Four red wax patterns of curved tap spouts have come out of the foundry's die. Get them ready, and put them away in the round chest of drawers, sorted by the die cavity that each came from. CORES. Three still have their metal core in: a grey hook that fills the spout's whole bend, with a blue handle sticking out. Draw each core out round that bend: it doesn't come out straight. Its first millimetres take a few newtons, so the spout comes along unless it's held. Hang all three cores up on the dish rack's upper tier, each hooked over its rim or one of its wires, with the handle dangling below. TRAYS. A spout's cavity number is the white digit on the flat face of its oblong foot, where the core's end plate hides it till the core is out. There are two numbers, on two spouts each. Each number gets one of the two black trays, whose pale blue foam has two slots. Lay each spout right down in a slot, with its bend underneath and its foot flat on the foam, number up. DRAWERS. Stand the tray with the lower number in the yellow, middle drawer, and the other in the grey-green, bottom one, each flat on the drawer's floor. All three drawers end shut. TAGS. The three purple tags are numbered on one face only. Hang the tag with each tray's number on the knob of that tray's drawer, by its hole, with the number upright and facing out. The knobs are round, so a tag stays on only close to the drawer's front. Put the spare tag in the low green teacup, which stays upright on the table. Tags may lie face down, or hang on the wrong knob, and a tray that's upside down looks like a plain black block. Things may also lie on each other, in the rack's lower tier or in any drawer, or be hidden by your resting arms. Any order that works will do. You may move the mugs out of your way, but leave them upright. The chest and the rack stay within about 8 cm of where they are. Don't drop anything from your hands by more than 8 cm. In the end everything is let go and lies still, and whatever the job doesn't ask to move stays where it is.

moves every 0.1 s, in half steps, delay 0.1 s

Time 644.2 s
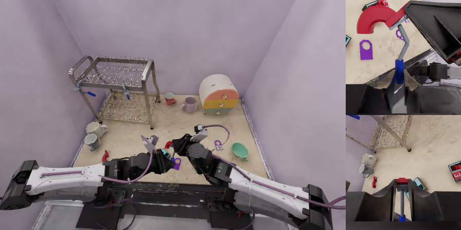C552 R503648329459527587578560518022 L498659306572544554565430470015

R491494518468480493490 L482512507544532508490
R490498517466478492490 L482514507546534509490
R489500514466476492490 L481514508547536510490
R489500514466476492490 L483514510547536510490
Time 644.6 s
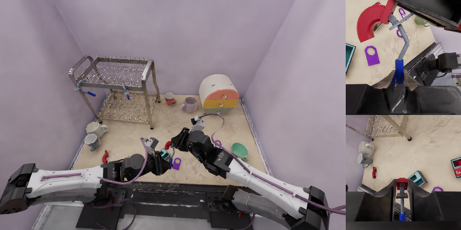C552 R502649332451542577578560517022 L496662306578537551561440449015

R489500512466474492490 L483514512550536510490
R490498510467472490490 L483512512550536510490
R488500509467472490490 L485510514551538508490
R488500506467472490490 L484508515551538508490
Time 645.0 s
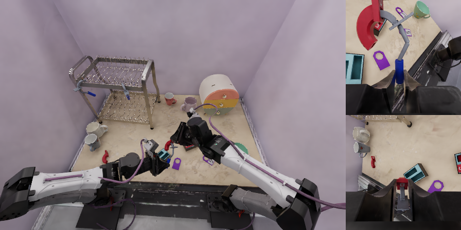C552 R500650335445556562578560515022 L493666308584531544554455429015

R488500503467472490490 L485508516550538507490
R487502500466470492490 L485506516550538507490
R490504497466470492490 L488504516550538507490
R491508496464470491490 L490504517551540508490
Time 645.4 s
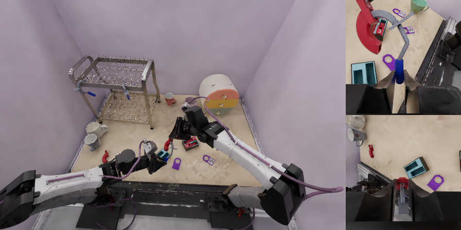C552 R498652337440567544579560515022 L490668311589527537544474414015

R490510493463470490490 L492504517551540508490
R490510490462470491490 L494502518552542507490
R491510486462470491490 L494498518551542506490
R490510483460468493490 L495494516552544504490
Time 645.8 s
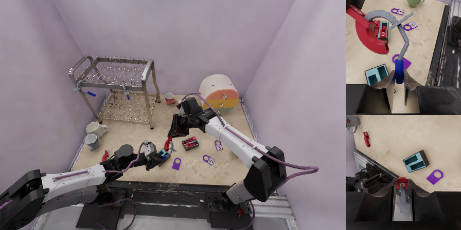C552 R496654340440576523580559515022 L487672316593526527529497404015

R490508480460468493490 L498488516552546504490
R491508476460470493490 L501484516552544504490
R492506477462472494490 L505478516550544503490
R495500476468476496490 L510470513546540499490
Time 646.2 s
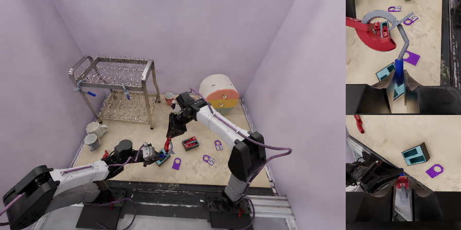C552 R494657340441581505580557517022 L484674319594527520517513402015

R496498472468480499490 L514466508541540498490
R497496470476486499490 L518462499534534495490
R499494472480490500490 L518462496525528494490
R501492478487494500490 L512474497514516495490
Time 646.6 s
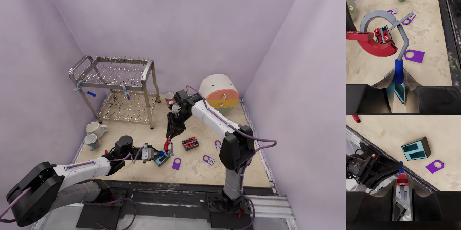C552 R494658340443582492580558517022 L484673321596527511503529404014

R498488483492496501490 L508482499506510495490
R497488488492498501490 L496476499502506497490
R497488488492498501490 L487470498502506497490
R497490490493498502490 L478466499
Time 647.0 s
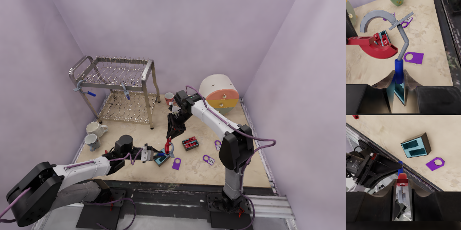C552 R494658339443582490580558516022 L485672320596526508499532405014

R497496490 L484468498
R499500494 L485474496
L488482496
L485480496
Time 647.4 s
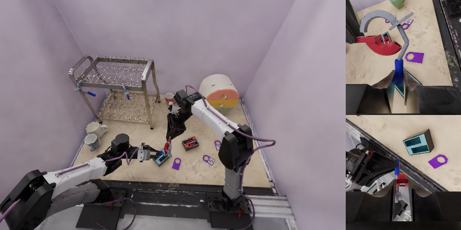C552 R494657338442581487579559515022 L482669320597524508499533406014

L485476496
L485476496
L487478498
L491484498
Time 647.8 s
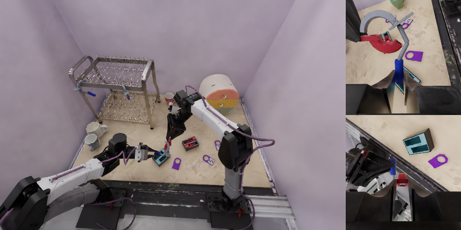C552 R494657337443581486579559515022 L480667319597524508499533406014

L496486499
L498488499
L499486502
L499484502
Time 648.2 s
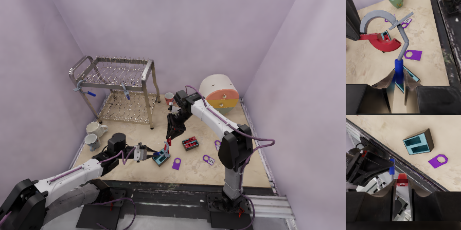C552 R494657337443581486579559515022 L479667319597525507499532405015

L499484504
L500486503
L500492500
hold
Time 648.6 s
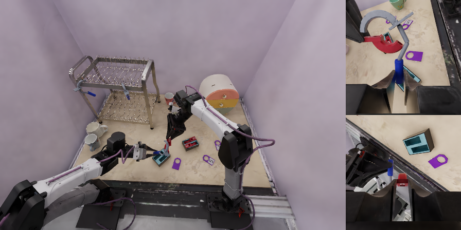C552 R494657337443581486579559515022 L479665319597524507499533406015

hold
hold
hold
hold
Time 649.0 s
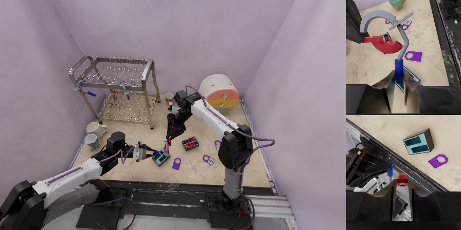C552 R494657337443581486579559515022 L479665319597524506498533406015

R502506504496510495490 L493476520496492492490
R507512508491522488490 L484454538492488487490
R510514507488524486490 L483446542492486484490
R514520508486530482490 L485430546490486480490
R518526509486532479490 L486428542488488479490
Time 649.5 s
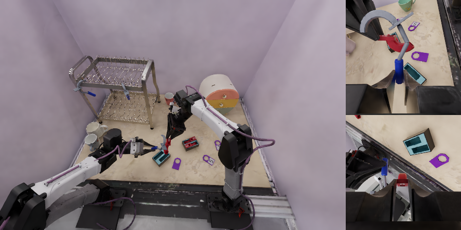C552 R493657338443581487581558510022 L476660325597520513506530405015

R522530511482534477490 L481424548488486476490
R524538511481536476490 L478420553486486475490
R526544509479536474490 L478422553486486475490
R528552509479536472490 L478422553484488475490
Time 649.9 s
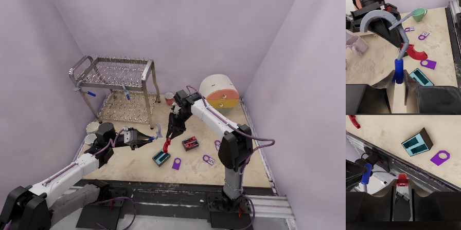C552 R494658339446584490584554497022 L472649333597511520517524405015

R525548504481528476490 L486442535489492482490
R524554501479528474490 L484442535489492482490
R524556501478530473490 L478440536487490480490
R526562502476532472490 L470430547486486479490
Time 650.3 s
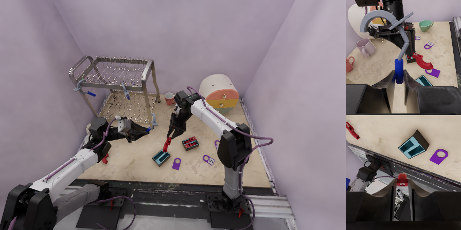C552 R495661341451587491587547485022 L469640339597503525524518405015

R526556499479526474490 L478444539490488483490
R523556500479528474490 L478444536490488483490
R521556498478530473490 L476442539489488482490
R518560499476532472490 L464432551486484479490
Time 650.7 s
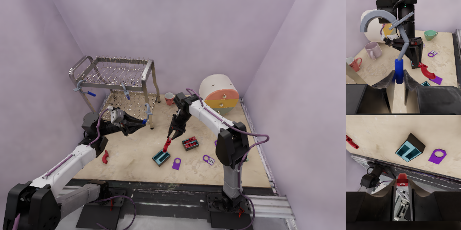C552 R496665342456589491588540473022 L465631344595497530531511405015

R520554497479526474490 L473444542490486483490
R512552494479528474490 L476446542489486482490
R506548492479530474490 L477448548486486479490
R500548490478532473490 L469442562482484477490
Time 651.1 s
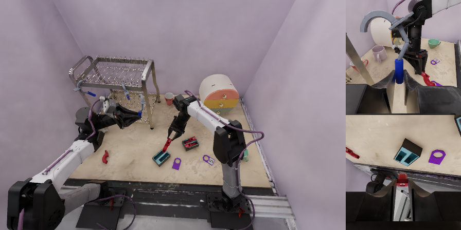C552 R496670343461591489586532461022 L460623350593492536536505407015

R489548484474534471490 L467440578482482474490
R480542480473538470490 L468444583480482473490
R484530481478534473490 L478458569485484476490
R481520476476536472490 L482472567486484479490
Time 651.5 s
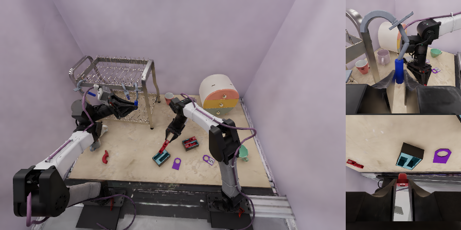C552 R491675342467593485582520446022 L456614361590487541541493409015

R480518470472540471490 L486480565489484482490
R489518474476532475490 L489484554492486484490
R493530472478528476490 L494494558495486486490
R503536472480524477490 L498500553497488490490
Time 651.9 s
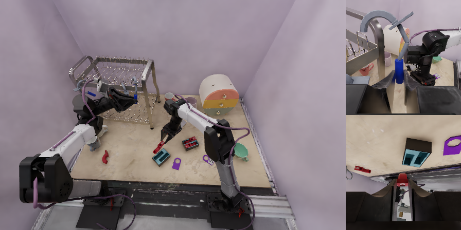C552 R487676341469594482575513435022 L455613366589485543541487410015

R507534478483520480490 L500498547499488492490
R510542480484514481490 L500496537500488493490
R514544481488508483490 L500494523500490493490
R518548483489506484490 L498492519502490494490
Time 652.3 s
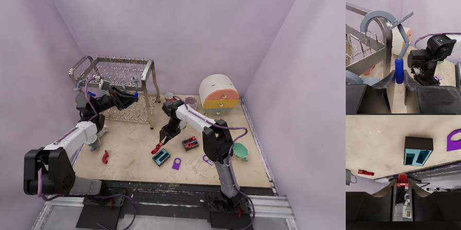C552 R485677340471594481571508430022 L455614370588485545542485411015

R519548482489504484490 L498492519502490494490
R518548483491504486490 L498492519502490494490
R516548485491504486490 L500494517502490494490
R518548483492504487490 L499496514501492496490
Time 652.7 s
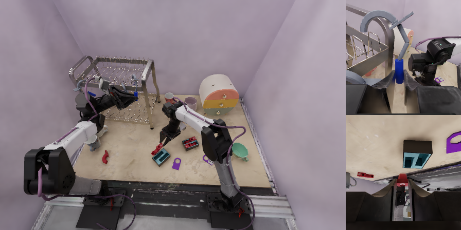C552 R485680339472594479571506429022 L454613372587483547545485412015

R518544483492504487490 L501498508
R518540483492504487490
R516532485492504487490
R516528485492504487490
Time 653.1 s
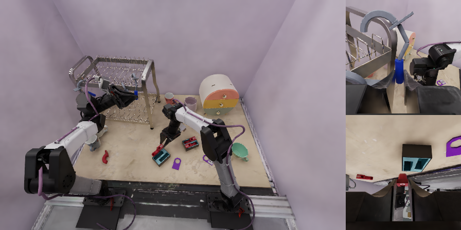C552 R485682339472594479571506429022 L455613373586482548546485413015

R518528483492504487490
R518528483492504487490
R516526485492504487490
R512518491496502489490
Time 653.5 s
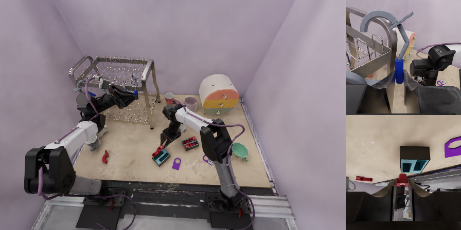C552 R487685338474594478570502428022 L455613373586482548546485413015

R506508495498500493490
R504502495
R502498497
R502496497
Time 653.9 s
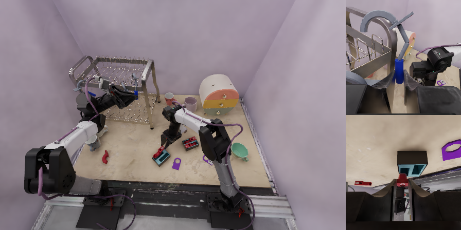C552 R487686338476595477569500428022 L455613373586482548546485413015

R502496497
R501496496
R501496498
hold
hold
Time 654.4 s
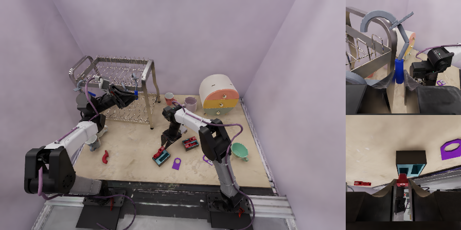C552 R487686337477594477569499428022 L455613373586482548546485413015

hold
R499496502
R499498502
R498498503
hold
R498498503
R498498503
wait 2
R499502502
R499508502503498502490
R499512502
R499516502
R501522498
R502526497
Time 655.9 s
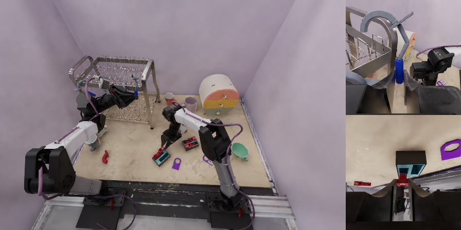C552 R487687337477594477570499428022 L455613373585482549547485413015

R502528497
R501528498
R501526498
R500528497
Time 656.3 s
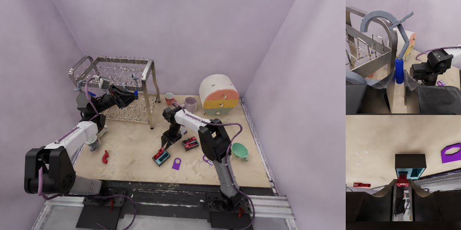C552 R487688337477595477570500428022 L455613373585482549547485413015

R501530496
R501532496
R502534494
R502534494
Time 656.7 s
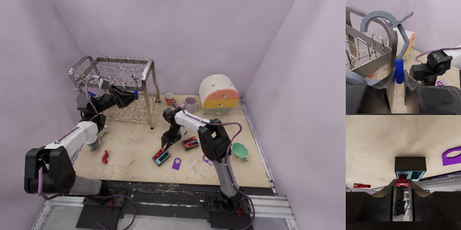C552 R487690337476595478570501428022 L455613373585482549547485413015

R502534494
R501528496
R501524496
R502520494
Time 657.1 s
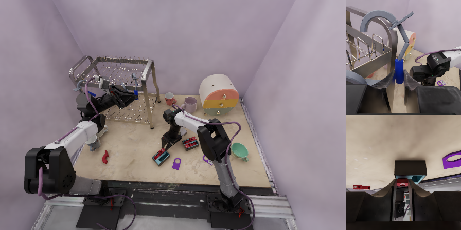C552 R487692337476595478570501428022 L455613373585482549547485413015

R502518494
R502518494
R502516494
R501512496
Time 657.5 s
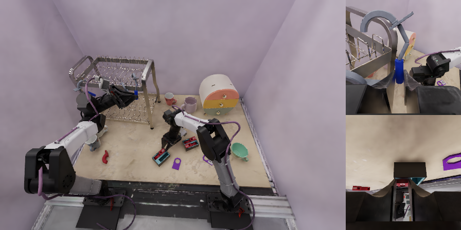C552 R487694337476594477570500428022 L455613373585482549547485413015

R501508498
R501506498
R500500500
hold
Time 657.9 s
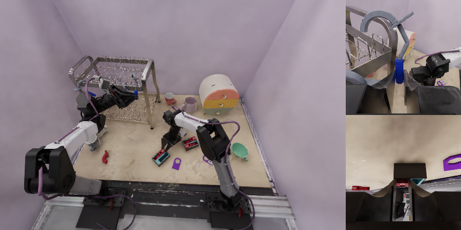C552 R487694337476594477570501429022 L455613373585482549547485413015

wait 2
R500500500500500500514 L498504496500496500490
R500500500500500500512 L496510495499492502490
R500482500500500500510 L496518492499492502490
R504462498 L497514490503492502490
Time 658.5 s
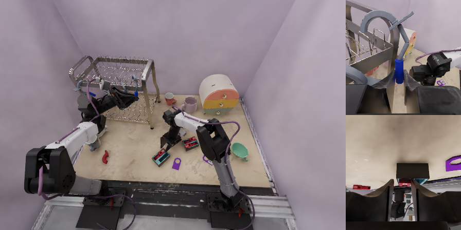C552 R486694337474594478570502429033 L454615373584483551548484414015

R504436498 L497524488
R503412500 L501534488
R500420503 L501542488
R503438500 L502550491490504500490
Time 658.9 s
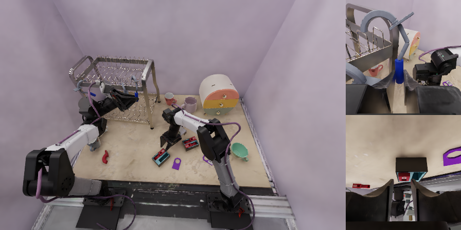C552 R486689337476594477570500429033 L454616373583480553552489415014

R505456496 L502558491487506500490
R503458500 L502566494483506500490
R498458503504502505500 L502572497480506500490
R496460505505502506500 L501578498477506500490
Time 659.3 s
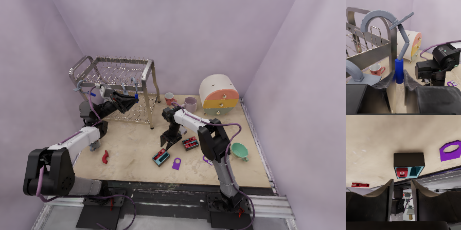C552 R487688336478594475570498429033 L454617372582477552553495415014

R496462505505502506500 L498576503479508504490
R498466506506502505500 L492578507481508506490
R498472506505502504500 L490576510480510507490
R498484506 L488576509480510510490
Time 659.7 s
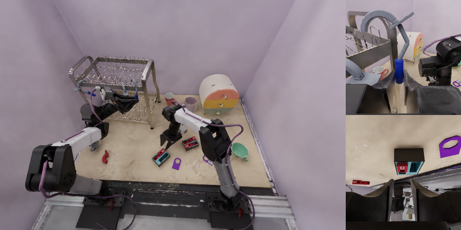C552 R487684337477594477570500429033 L454619372582474551553502415014

L486576509480512510490
R503508500 L483576510480512513490
R503508500 L482576511480514513490
R503508500 L484574508476512509490
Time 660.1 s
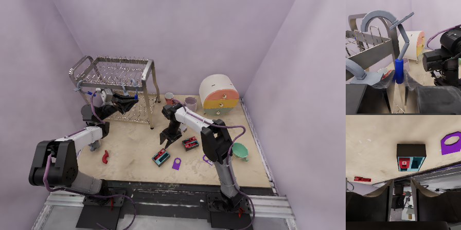C552 R487682337476595478570502429033 L453620374584473548552512415014

R503508500 L486570505471510506490
R503508500 L489568502465510504490
R503508500 L490568503463508502490
R501508498 L490568503463508502490
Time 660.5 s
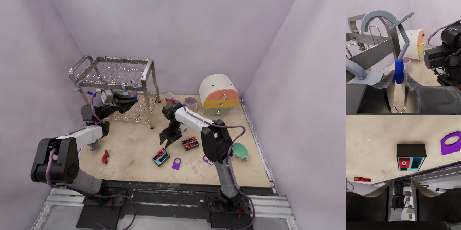C552 R487682337476595478570502429033 L452621374585474545550517415014

R501508498 L490566503463508502490
R501508498 L490566503463508502490
R501508498 L490566503463508502490
R501508498 L490566503463508502490
R501506498 L490566503463508502490
R500506500 L490566503463508502490
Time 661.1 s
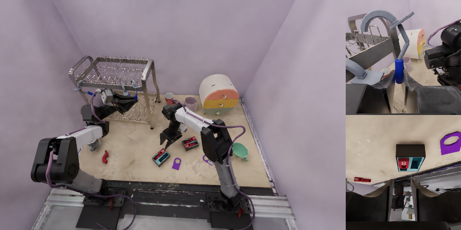C552 R487682337476595478570501429033 L452621374585474545550517415014

R499504502 L490566503463508502490
L490566503463508502490
L490566503463508502490
L490566503463508502490
L490566503463508502490
L490554503463508502490
L490542503463508502490
L490532503463508502490
L490522503463508500490
L492514504464506501490
